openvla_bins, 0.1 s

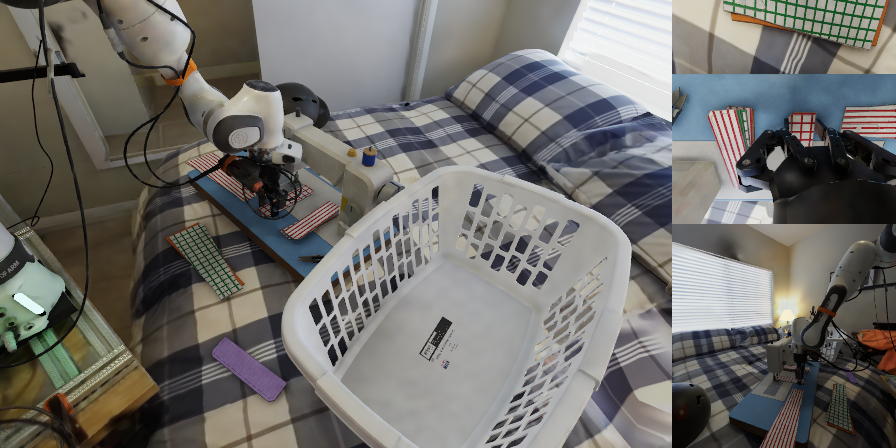R -187 -44 981, -9 73 68, -71 -52 46, 47. Camera 732, 2 -71 -70

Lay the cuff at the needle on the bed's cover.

125 120 118 128 132 132 110
